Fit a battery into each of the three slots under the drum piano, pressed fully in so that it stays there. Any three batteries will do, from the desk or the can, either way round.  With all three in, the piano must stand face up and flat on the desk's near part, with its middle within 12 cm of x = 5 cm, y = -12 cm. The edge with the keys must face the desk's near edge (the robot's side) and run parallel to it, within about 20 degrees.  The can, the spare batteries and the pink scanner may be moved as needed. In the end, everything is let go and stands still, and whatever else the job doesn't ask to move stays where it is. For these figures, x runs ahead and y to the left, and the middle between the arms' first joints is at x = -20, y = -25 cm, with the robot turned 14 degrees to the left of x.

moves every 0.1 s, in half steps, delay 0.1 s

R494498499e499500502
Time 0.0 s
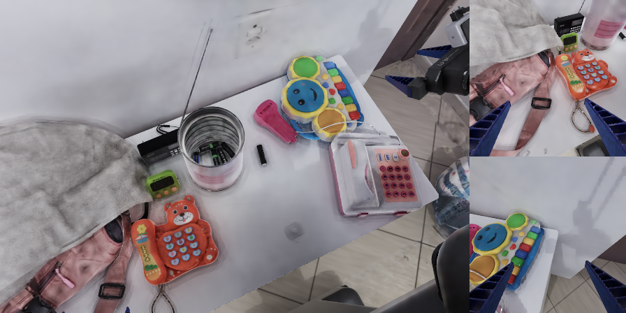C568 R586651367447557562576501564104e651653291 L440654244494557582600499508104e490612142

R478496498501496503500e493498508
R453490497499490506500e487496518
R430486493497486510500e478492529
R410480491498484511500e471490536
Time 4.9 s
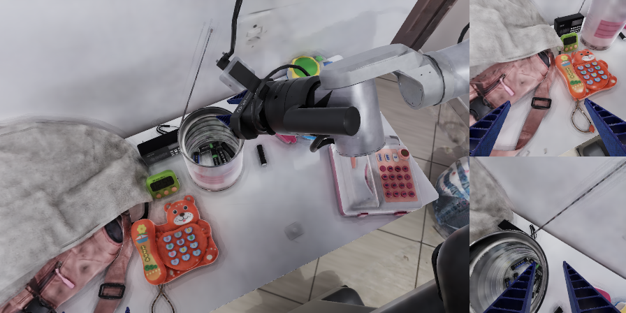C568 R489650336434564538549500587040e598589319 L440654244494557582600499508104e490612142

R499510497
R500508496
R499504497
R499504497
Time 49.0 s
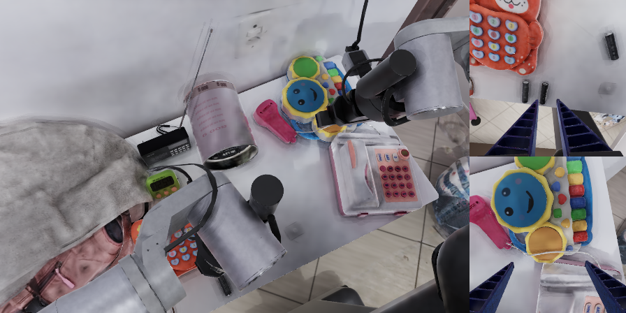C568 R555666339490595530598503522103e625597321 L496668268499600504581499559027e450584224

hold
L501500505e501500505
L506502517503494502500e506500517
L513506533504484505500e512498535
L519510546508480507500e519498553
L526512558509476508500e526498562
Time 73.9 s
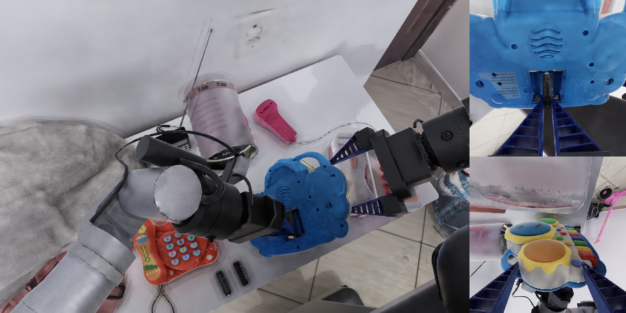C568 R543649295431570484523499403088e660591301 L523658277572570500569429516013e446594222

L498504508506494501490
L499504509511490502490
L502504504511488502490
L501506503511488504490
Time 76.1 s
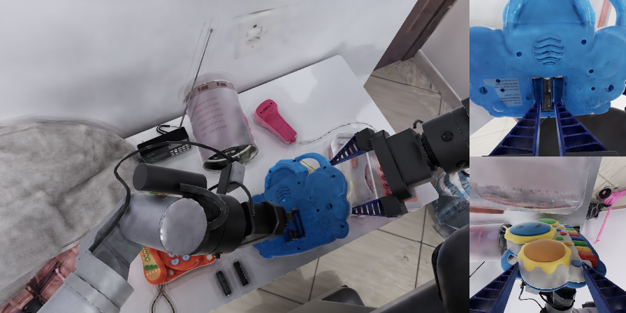C568 R543650294431571483523499403088e660591301 L523659278570570514569429516021e446592215

L486486496
L495494501
hold
hold
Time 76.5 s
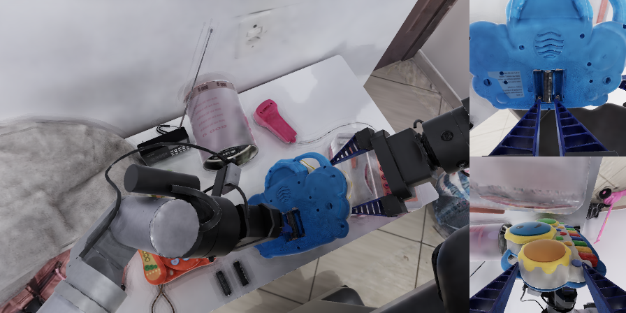C568 R543650294431571483523499403088e660591301 L521658277570570514569429517021e446592213

hold
L499498502499500502485
L499498502499500502485
L501500503500500500493
hold
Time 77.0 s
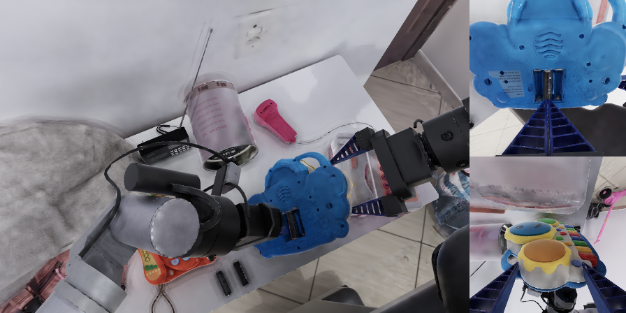C568 R543649294431571483523499403088e660591301 L521657278569571514569429517004e446592213

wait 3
L503502499
L503504499
L504506500
L505506499
L505506499
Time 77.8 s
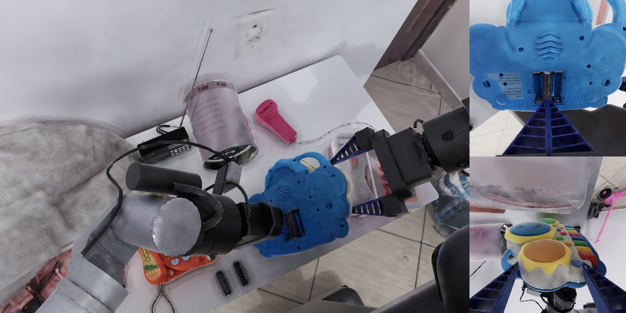C568 R543649294431571483523499403088e660591301 L522658278569571514569429517003e446592214

L505506499
L507506500
L505506499
L504506498
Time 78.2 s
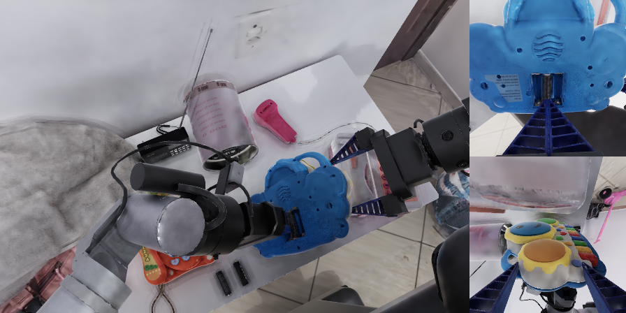C568 R543649294431571483523499403088e660591301 L523659278569571514569429517003e446592215

L504506498
L505506499
L507506500
L507506500
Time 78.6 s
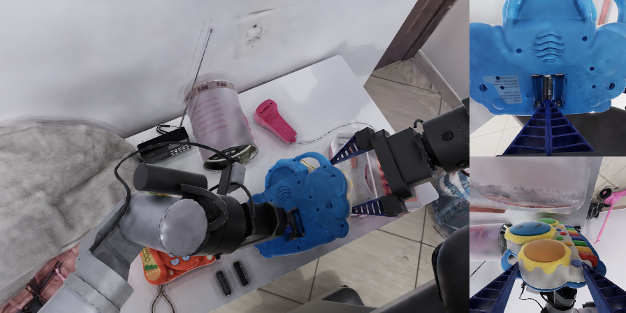C568 R543649294431571483523499403088e660591301 L524660279569571514569429517003e446593215

L505506499
L505506499
L504506498
L502502497
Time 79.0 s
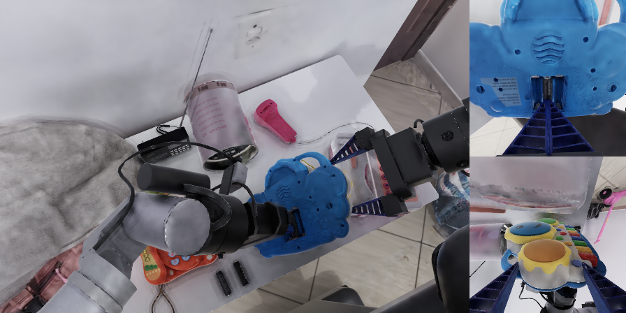C568 R543649295431571484523499403088e660591301 L524660279569571514569429517003e446593216

L500500500
hold
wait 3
L478482489504498500500
L454462480506494501500
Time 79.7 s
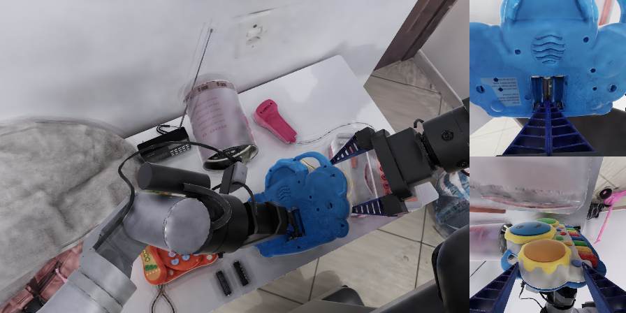C568 R543649295431571484523499403088e660591301 L523659278569571515569429516003e446592212

L444452469508490502500
L448452462511490504500
L472470476508494502500
L495490492
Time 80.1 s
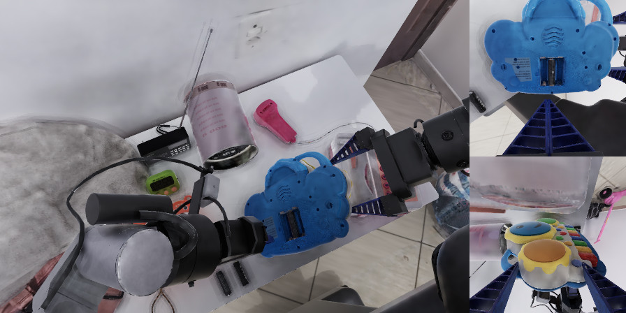C568 R543649295431570483523499403088e660591301 L513651273567571523569429517003e447589199

hold
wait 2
L499506495498502503500e499500502
L495526485489500510500e498502511
L488550474478498517500e497504521
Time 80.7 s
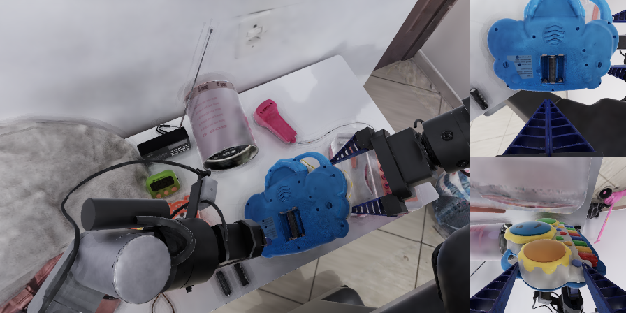C568 R543649295431570483523499403088e660591301 L512653271564574521571432519003e447588199

L481566465471496525500e496504530
L469572465471494534500e495504536
L463570469474492536500e496504537
L458562477479490536500e497504536
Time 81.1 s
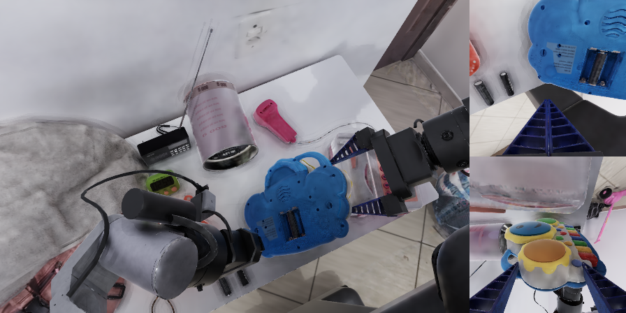C568 R543649295431570483523499403088e660591301 L507666265548587509581452534003e446589204

L456552483484490535500e498504534
L465536493491492527500e500502528
L479520497495496516500e500502516
L491508499499498506500e500500507
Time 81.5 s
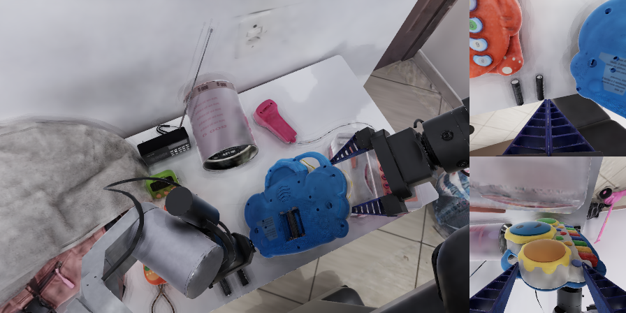C568 R543649295431570483523499403088e660591301 L498675263528596503586474543003e446590210

hold
hold
hold
hold
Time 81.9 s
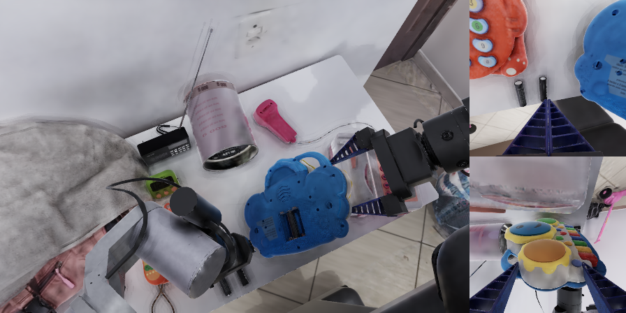C568 R543649295431570483523499403088e660591301 L498676263526596503586475544003e446590211

L502508501498500503525
L502516501496502507525
L503518499496502507515
L503516499497502505500
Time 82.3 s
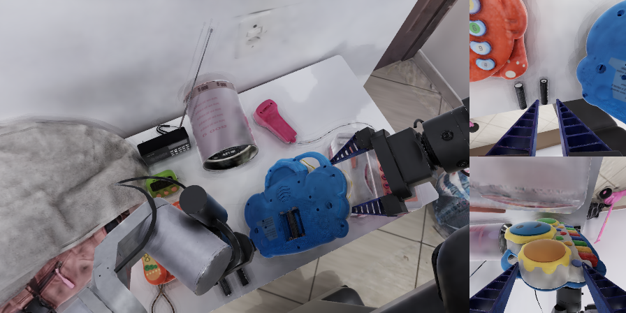C568 R543649295431570483523499403088e660591301 L498678263523597501587479544026e446590213

L503516499497502505500
L501514498497500505500
L501512498497502505500
L501510498
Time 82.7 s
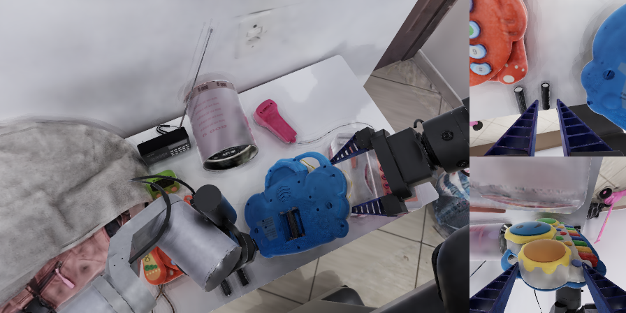C568 R543649295431570483523499403088e660591301 L498681263519598499588483544027e446591217

L500510500
L500510500499500502500
L501510498
L501510498497500501500
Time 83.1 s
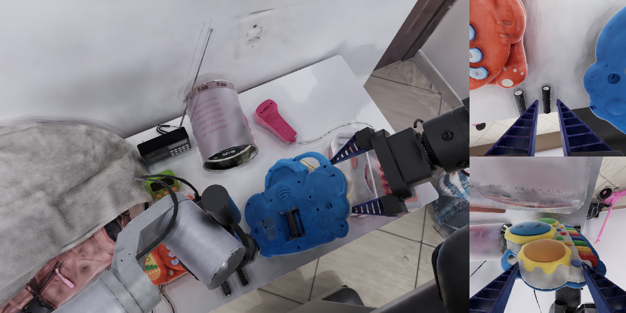C568 R543649295431570483523499403088e660591301 L498682263518598499589484543027e447592219

L501510498
L500508500499500502500
L500508500
L501508498499500502500
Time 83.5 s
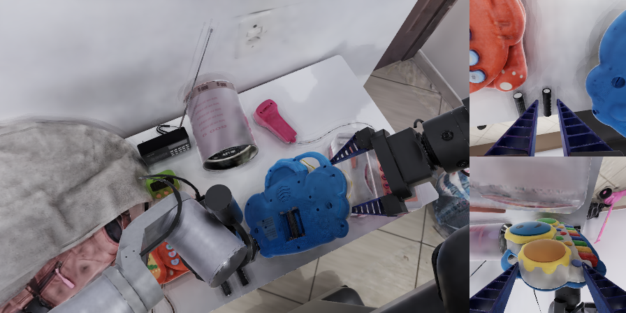C568 R543649295431570483523499403088e660591301 L498684264517599498589486543027e447592220

L502508497
L502508497
L502510497497500501500
L501510498
